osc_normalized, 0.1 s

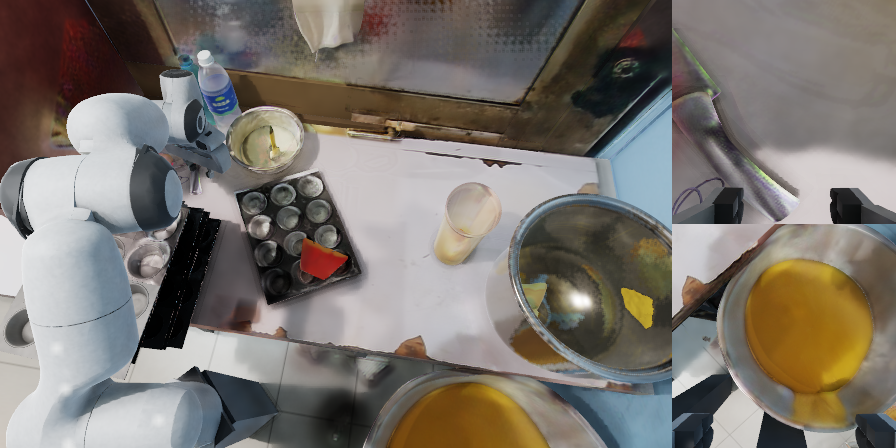R 330 -216 316, 0 -2 -100, 1 -100 2, 78. L 337 746 49, -24 -22 -95, 44 -90 9, 49. Camera 274 45 966, 26 33 -91, 79 -62 0

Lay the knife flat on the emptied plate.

[0.000, 0.000, 0.000, 0.000, 0.000, 0.000, -1.00, -0.003, 0.034, 0.009, 0.029, 0.006, 0.102, -0.28]
